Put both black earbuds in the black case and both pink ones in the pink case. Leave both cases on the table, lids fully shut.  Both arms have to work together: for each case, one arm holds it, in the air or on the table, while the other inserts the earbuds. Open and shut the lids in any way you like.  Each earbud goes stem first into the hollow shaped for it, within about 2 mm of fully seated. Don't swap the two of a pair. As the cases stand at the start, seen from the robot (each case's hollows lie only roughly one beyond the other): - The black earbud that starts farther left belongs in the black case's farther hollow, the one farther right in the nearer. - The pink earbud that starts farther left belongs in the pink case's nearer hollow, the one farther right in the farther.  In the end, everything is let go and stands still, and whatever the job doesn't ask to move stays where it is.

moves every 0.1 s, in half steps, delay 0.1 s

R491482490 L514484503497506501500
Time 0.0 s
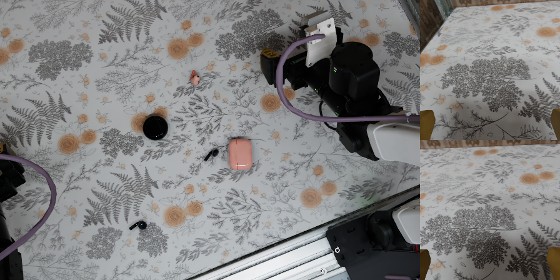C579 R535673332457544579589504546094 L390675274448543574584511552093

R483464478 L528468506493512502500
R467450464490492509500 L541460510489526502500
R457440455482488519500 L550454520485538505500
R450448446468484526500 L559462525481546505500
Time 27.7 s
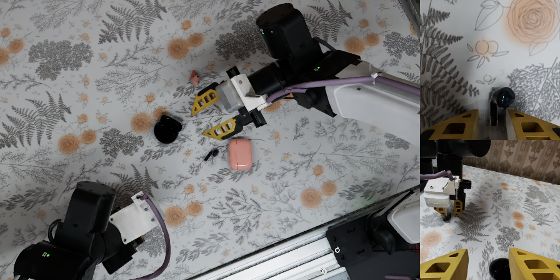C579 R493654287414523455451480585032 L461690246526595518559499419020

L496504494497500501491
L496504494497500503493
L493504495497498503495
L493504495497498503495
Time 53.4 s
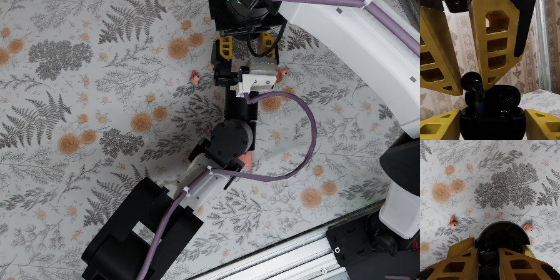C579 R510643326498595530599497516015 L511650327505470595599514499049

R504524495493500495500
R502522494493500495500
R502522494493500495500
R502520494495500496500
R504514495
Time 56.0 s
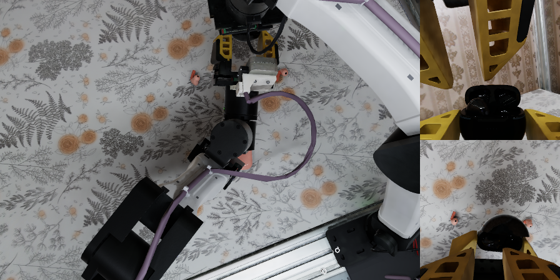C579 R510641325498596527599497517022 L511650327506471595599514499049

R508494507
R505492508
R504492506
R504492506
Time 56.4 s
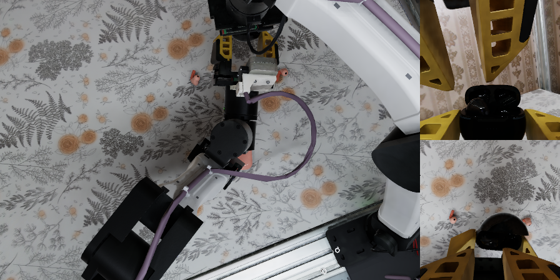C579 R510641325499596527599497517022 L511650327506471595599514499049

R505496504
R505496504
R505498504
R504498506
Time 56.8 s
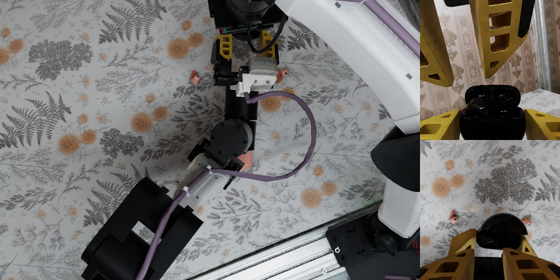C579 R510641325499596527599497517022 L511650327506471595599514499049

R503498503
R501498503
hold
hold
hold
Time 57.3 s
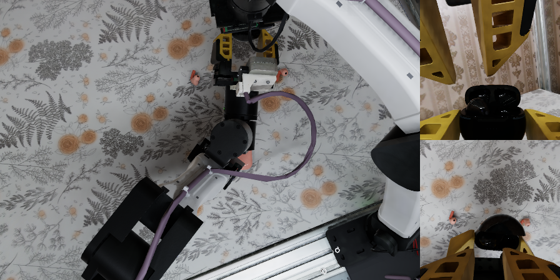C579 R511641326499596527598496517022 L511650327506470595599514499049

hold
hold
R503482493503500503500 L488508491486500499500
R507464483506500507500 L481518482471502497500
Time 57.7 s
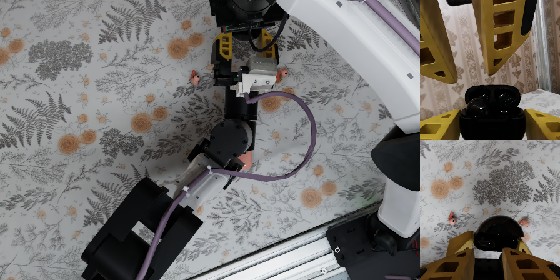C579 R511640326499596528598496517022 L511651327506471595599514498049

R507464471500510517500 L464528467458502497500
R509464461492522527500 L456520459451502494500
R509470450483528532500 L448522452452502492500
R503480443475532536500 L446538451452500492500
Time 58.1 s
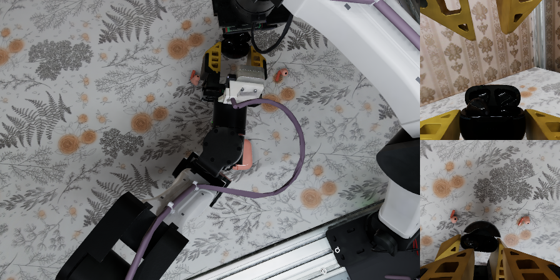C579 R511638324497596527599500514022 L506655321508489599599514493049

R501490447475528531500 L455550457457500494500
R500498444472528528500 L450564457458500497500
R497500441470528527500 L443566454458500499500
R498498439468526526500 L442558452458502497500
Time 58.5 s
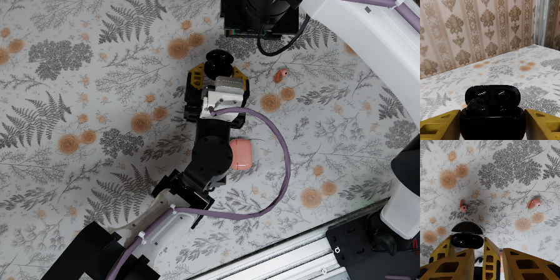C579 R512639319490598519599510501022 L499661313508508599599510491049

R499498437466526526500 L444550450459504495500
R499500435465526525500 L449550448460506493500
R498500433465526523500 L452556447459506495500
R499502431463528522500 L453566443457506496500
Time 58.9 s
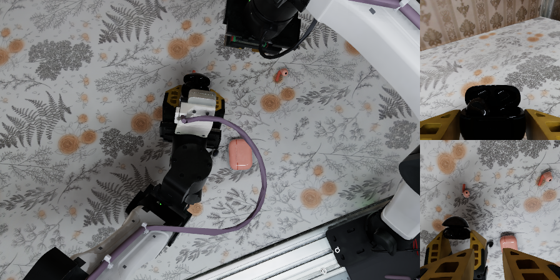C579 R512642314484599507598516489022 L489668305509525596599507489049

R497502430462528522500 L452570443455506495500
R497498437464526520500 L460562448458506497500
R496502434460528521500 L459564450461506496500
R496504428453530521500 L462570449461506496500
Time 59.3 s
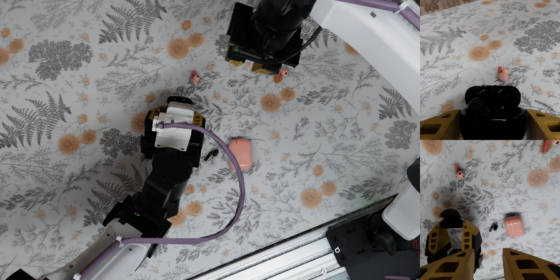C579 R512645306479597492595518474022 L481677297511544589599503486049

R496508421448532518505 L469568454469504497500
R492506422446534518505 L478562463479502498500
R492506422445534515505 L492538477488502498500
R491502424445534515500 L496524488493502497500
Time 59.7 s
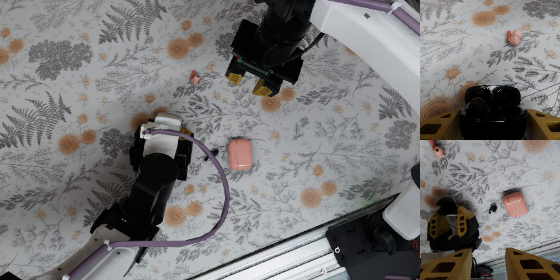C579 R513650298474593474590513459028 L477685292512553584599501485049

R491500428443536514500 L498516495495502496500
R493498431444536512500 L498514495
R490496436442538512500 L496514494
R489494440444536511500 L496514494
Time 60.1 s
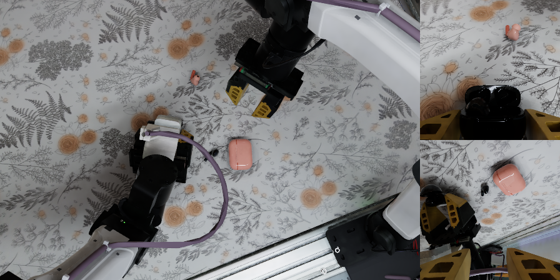C579 R513654291468585457583504444029 L477686291513554583599500484049

R488490453456530509500 L497512497
R489490457456528509500 L498510499
R490492460457528507500 L498508499
R492496460455528506500 L500506500
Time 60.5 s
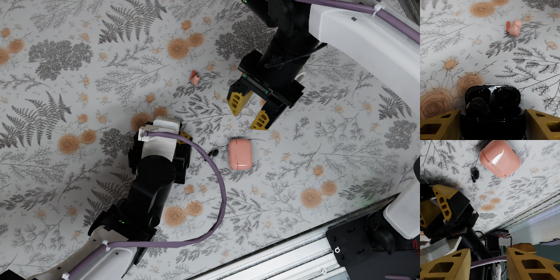C579 R513655287461577449577496436029 L477687291514555583599499484049

R491496462454530508500
R488498463453534510500
R490498466455532510500
R487492472454536514500
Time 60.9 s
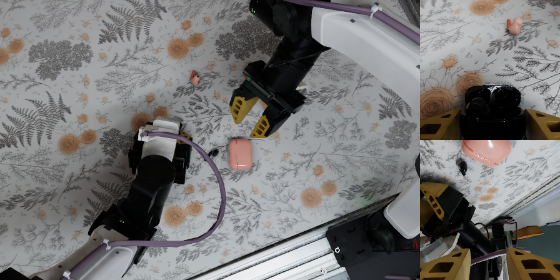C579 R513657284455568442569486429029 L477687291514555583599499484049

R486484475451540515500
R486482480458534514500
R486478482470524512500
R485474483479516511500
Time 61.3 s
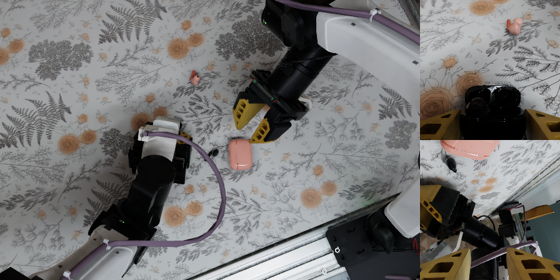C579 R513658283446559440561478424029 L477687291514555583599499484049

R489476483482512508500
R492478482483512506500
R495480481483510506500
R496480483485510505500
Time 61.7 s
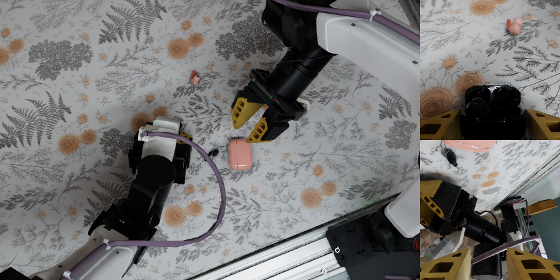C579 R512658282444556439559477423029 L477687291514555583599499484049

R495480490492506505500
R496482494496504505500
R497488497
R499496497
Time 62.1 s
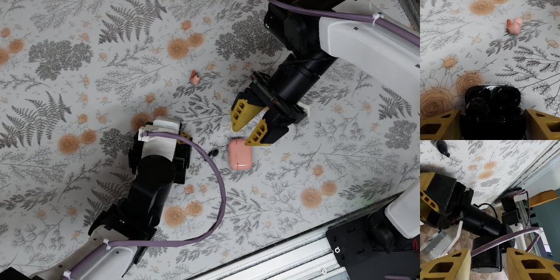C579 R511656281440552439557475422029 L477687291514555583599499484049

R501500496
R503502497
R503502497
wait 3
L500500500500500500517
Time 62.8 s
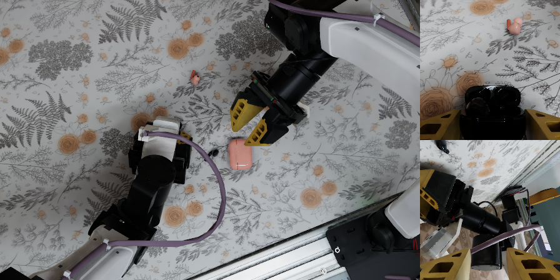C579 R511656281440552439557475422029 L477687291514555583599499484049

L500500500500500500517
L500500500500500500511
hold
hold
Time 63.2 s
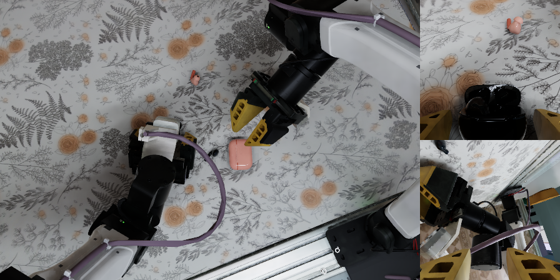C579 R511655281440551439557474422029 L477687291514555582599499484065

hold
L498468482
L496440466
L501416453497510501500
L510404448495520502500
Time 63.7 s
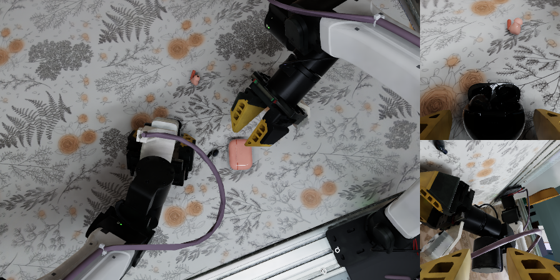C579 R511655281440551439557474422029 L476683290514555582599499484065

L528438438487532506495
L544480425480542514495
L562518423476550517490
L568532430479552515490
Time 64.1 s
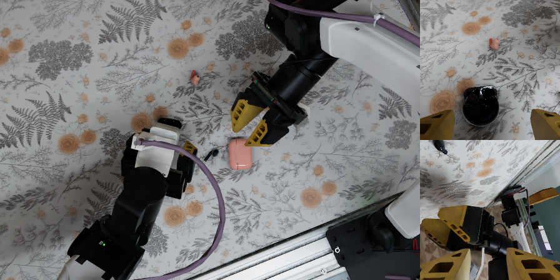C579 R511655281440552439557474422029 L480672283524556579596498473059

L552522449486540509490
L543524467491534507490
L535530477492530505490
L533536481493530506490
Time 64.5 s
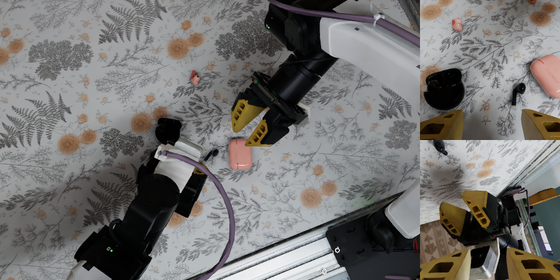C579 R511656281440552439557474422029 L487677277534563570590499457044

L534530485494528504490
L531514491499524502490
L529506498504518500490
L526500506507514498492
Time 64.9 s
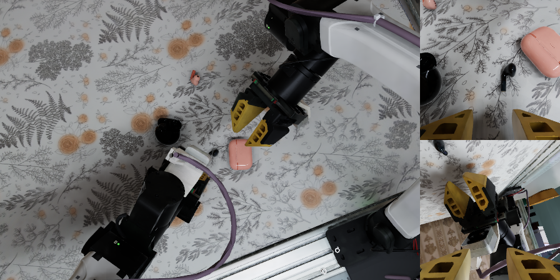C579 R511656281440552439557474422029 L489684274538569562586499448029

L525498508507514498500
L525498508505512498500
L525498508505512498500
L524494509508512497500
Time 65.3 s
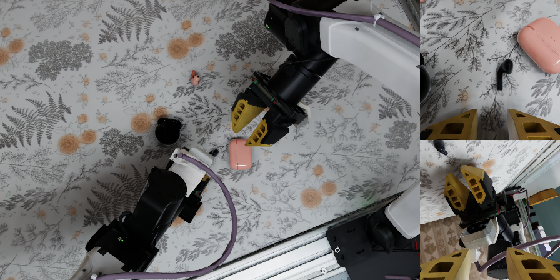C579 R511656281440552439557474422029 L490687274539570560584499446023

L522488511508510497500
L522482511510510495500
L518480509508508497500
L518480509508508497500
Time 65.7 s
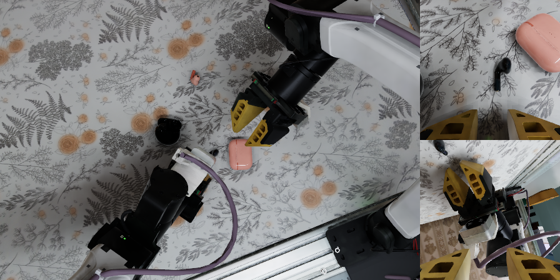C579 R511656281440552439557474422029 L491688274540570559583498445023

L516482508508508497500
L516484508508508497500
L514484508507506498500
L510488506505504498500
